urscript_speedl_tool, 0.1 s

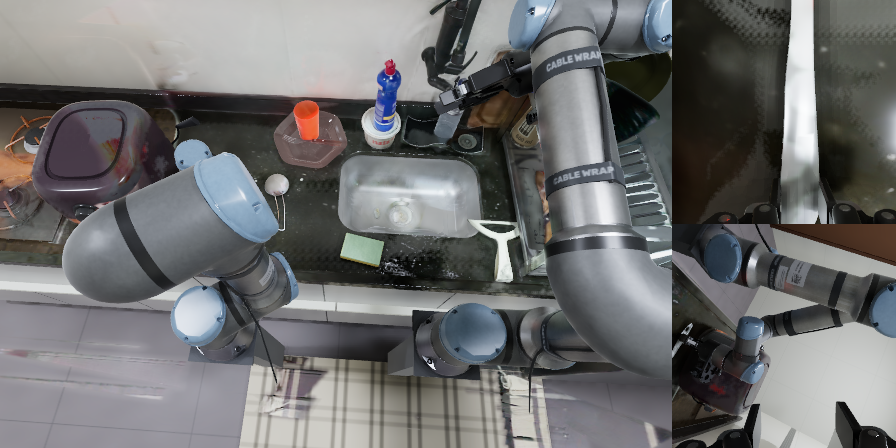R 182 502 447, -93 26 -26, -13 -89 -43, 54. L -356 985 467, -15 99 1, 99 15 -6, 27. Camera 1005, 0 91 41, 100 0 0

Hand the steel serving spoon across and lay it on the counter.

speedl(in_tool([0.000, 0.000, 0.000, 0.00, 0.00, 0.00]), a=5) # right
rq_move(97) # right
speedl(in_tool([0.000, 0.000, 0.000, 0.00, 0.00, 0.00]), a=5) # left
rq_move(97) # left
